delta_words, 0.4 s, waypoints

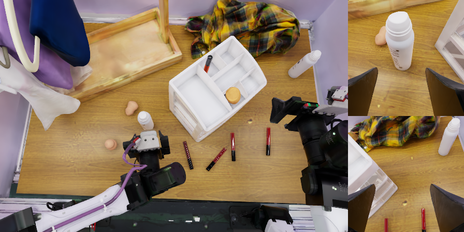R 327 579 185, 5 33 94, 99 12 -9, 86. L -81 720 118, -15 30 94, 99 1 16, 76. Camera 826, 1 97 24, 100 -1 0

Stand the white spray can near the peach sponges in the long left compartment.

L left 3 down 13 away 53 cw 1 tipright 1 close 1
